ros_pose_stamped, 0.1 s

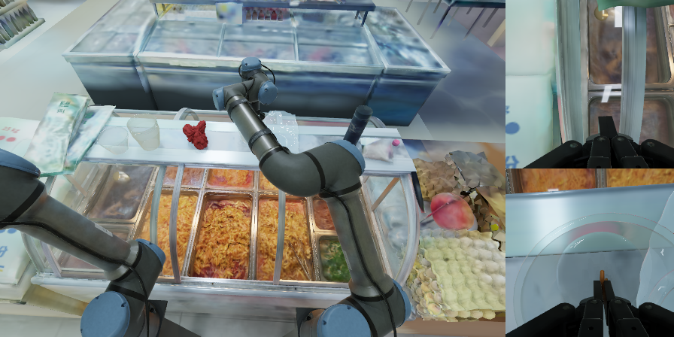R 786 -29 636, -1 -1 -100, -5 -100 1, 4. L 375 870 562, 45 0 -89, 0 -100 0, 1. Camera -66 -61 1406, 62 1 -78, 4 -100 2
right_pose: {position: {x: 0.7857, y: -0.0290, z: 0.6358}, orientation: {x: 1.000, y: -0.027, z: -0.005, w: 0.003}}
right_gripper: {position: 0.0036}
left_pose: {position: {x: 0.3750, y: 0.8702, z: 0.5617}, orientation: {x: -0.972, y: -0.001, z: -0.234, w: 0.000}}
left_gripper: {position: 0.0006}

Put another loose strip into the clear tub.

right_pose: {position: {x: 0.7854, y: -0.0280, z: 0.6183}, orientation: {x: 1.000, y: -0.027, z: -0.003, w: 0.002}}
right_gripper: {position: 0.0041}
left_pose: {position: {x: 0.3750, y: 0.8700, z: 0.5615}, orientation: {x: -0.972, y: -0.002, z: -0.234, w: 0.000}}
left_gripper: {position: 0.0001}
